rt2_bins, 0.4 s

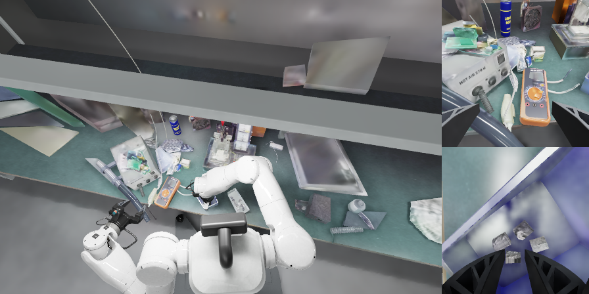R 308 71 24, 0 0 -100, 99 -15 0, 22. L 258 421 212, 76 -29 -58, -35 -94 1, 90. Camera -42 0 1273, 49 -1 -87, -6 -100 -2

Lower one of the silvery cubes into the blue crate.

0 128 128 139 128 128 128 194 128 128 128 128 128 128 0
